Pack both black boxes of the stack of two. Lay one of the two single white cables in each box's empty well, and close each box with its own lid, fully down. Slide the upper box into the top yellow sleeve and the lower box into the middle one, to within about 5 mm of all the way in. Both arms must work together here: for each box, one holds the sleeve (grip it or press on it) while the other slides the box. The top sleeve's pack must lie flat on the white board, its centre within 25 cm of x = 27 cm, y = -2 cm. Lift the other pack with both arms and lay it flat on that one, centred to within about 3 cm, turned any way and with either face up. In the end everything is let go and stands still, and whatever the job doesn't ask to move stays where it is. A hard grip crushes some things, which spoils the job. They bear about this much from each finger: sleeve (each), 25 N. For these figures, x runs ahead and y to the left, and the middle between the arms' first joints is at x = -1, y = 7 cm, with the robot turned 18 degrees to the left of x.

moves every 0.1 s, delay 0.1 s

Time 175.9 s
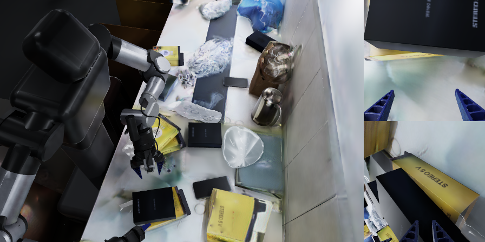C557 R467765302557564551442576470021e374690282 L465762353511585449404495471073e470700450

R482497491501507491510 L499492529504492505492
R481495492502508489509 L499492535505490506492e496501520
R481497493502507492505 L499493530504491505500e495502518
R483498496501507492510 L499494530504491506492
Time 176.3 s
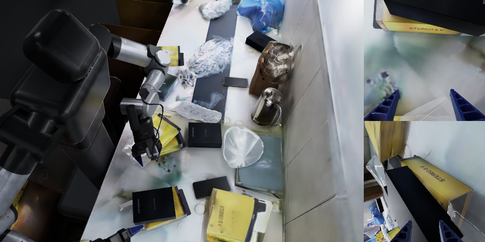C557 R460764299571553547451584478033e362693289 L464758365510589455409490460063e470699458

R484497498501508489509 L498494535505490507493
R484500499502507492505 L500496530505491505500
R485500501502507492509 L498497529504492505492
R485499504502508489509 L498497535505490506492
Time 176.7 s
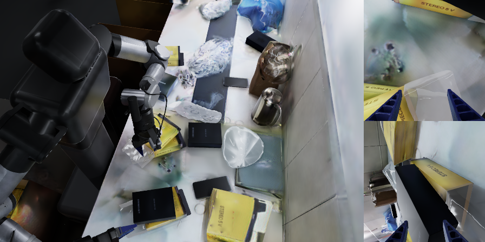C557 R454761300583539540463592485046e353699301 L462755377506592461417483447054e469697466

R485502505502507492505 L500499531505491505500
R487503506501507492509 L499499529504492505495
R487502511502507490509 L498500535505490506495
R487504511502506493505 L500500530505491505500e491497520
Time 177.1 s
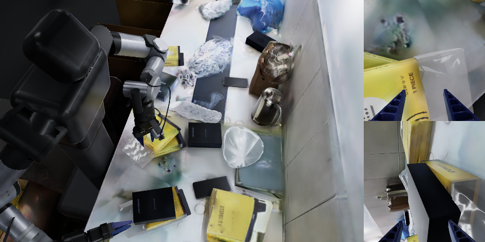C557 R449762305592525532477597492058e349704314 L460755390503595468426480435046e467695474

R490504509501506493505e500512528 L499500526504492504500
R491503510501506492505e502512527 L499500527504492505500
R491505510502505494500 L499500526504493504500
R493503507501504495500 L501500520503494503500
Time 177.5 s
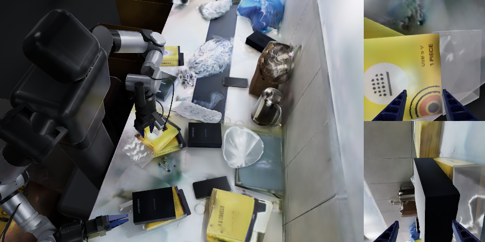C557 R446762309596514525487599496063e349708324 L459754399500596472435479427046e464694480

R495503503501502497500 L500501514502497502500
R495503504501502497505 L502501507
R495502505500503496505 L501501503
R494503507501503497500 L501501503
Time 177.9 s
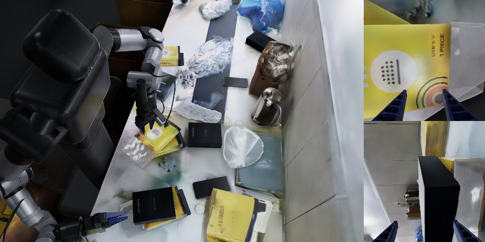C557 R445763312597507521493600498067e350710328 L459754402498596473437478426046e463692483

R495502504501503497500e499500502 L501501503
R495502503500502497500e499499500 L501501503
R494505505500501499500 L502501502
R496503504500502499500 L501500502e503495501
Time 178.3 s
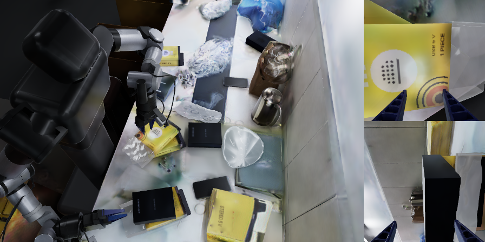C557 R444763313598503518497600499068e350711331 L459754402498596473437478426046e463692483

R496502504500502498500 Le503495501
R495502503
R497503501
hold
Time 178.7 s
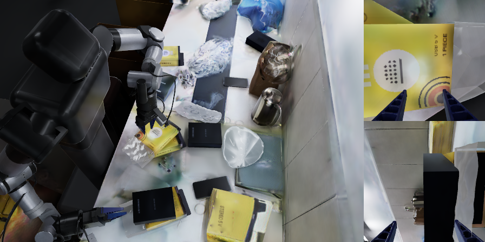C557 R443763315599501516500600500068e351711333 L459754403499597474437479425046e463691484

hold
hold
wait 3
R510508501500500499500 L499507499
R518515502 L498512499
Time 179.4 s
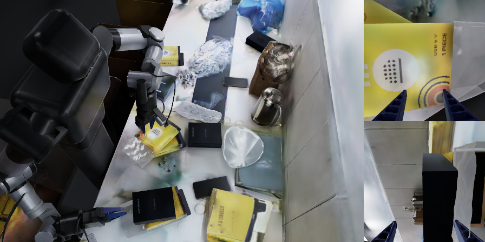C557 R443764315599501516500600499068e351712333 L459754403499597474437479425046e463691484

R520515503 L498513499500500499500
R511510503 L499508499
R509505502 L498505500
R510502502 L500505500
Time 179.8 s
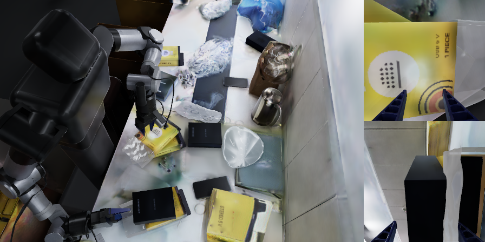C557 R449769315599500516501600499068e357716331 L458758403500597474437480425046e462693484

R512501503 L500504500
R511500503 L500502500
R509500503
R505500502
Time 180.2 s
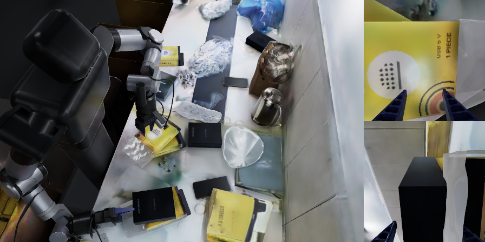C557 R453769316599500516500600499068e359716331 L458759403500597474437480425046e462693484

R504500502
R505500501
R506500502
R506500502
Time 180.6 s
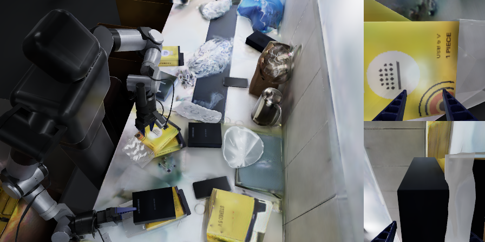C557 R455769316599500516500600499068e359717331 L458759403500597474437480425046e462693484

R506500502
R504500501
R502500501
hold
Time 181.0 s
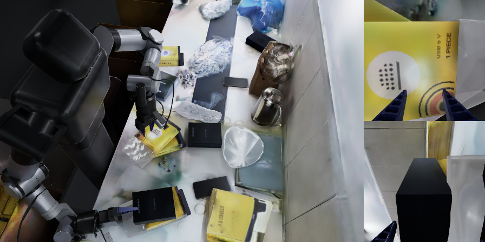C557 R456769317599500516500600499068e360717331 L458759403500597474437480425046e461694484

hold
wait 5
R500500500501500500460 L500501500
R500500500501500500460 L500502500
R500500500500500500460 L500502500
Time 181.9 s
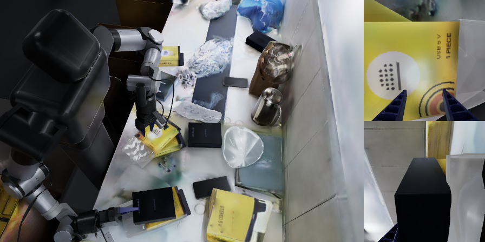C557 R457769317599500516500600500052e360717331 L458759403500596474437480425046e461694484

R500500500500500500460
R499500500500500500460 L500501500
R499500500500500500460 L500501500
hold
